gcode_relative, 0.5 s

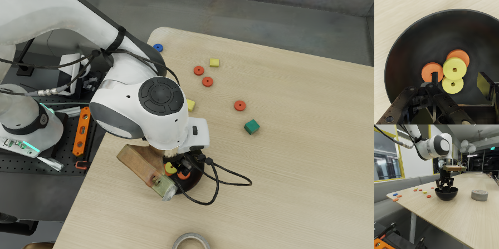R 475 -115 52, 0 1 -100, -81 58 1, 55. Camera 536 -342 731, -4 46 -89, 100 9 0

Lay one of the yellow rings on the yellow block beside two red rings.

G91 G1 X0.1 Y-0.1 Z-2.8 A0.0 B0.0 C0.0 S55.8
